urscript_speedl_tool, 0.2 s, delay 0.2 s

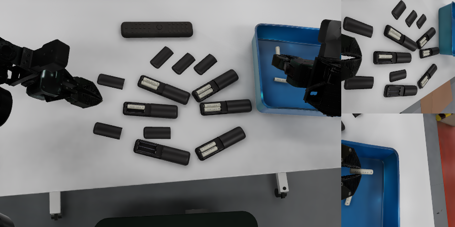R 403 794 438, -6 74 67, 100 7 2, 10. L -58 819 307, 73 68 -3, -3 -1 -100, 0. Camera 872, 14 94 32, 99 -14 0

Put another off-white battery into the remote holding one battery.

speedl(in_tool([-0.043, -0.265, -0.019, 0.58, -0.07, -0.90]), a=5) # right
rq_move(249) # right
speedl(in_tool([0.000, 0.000, 0.000, 0.00, 0.00, 0.00]), a=5) # left
rq_move(255) # left
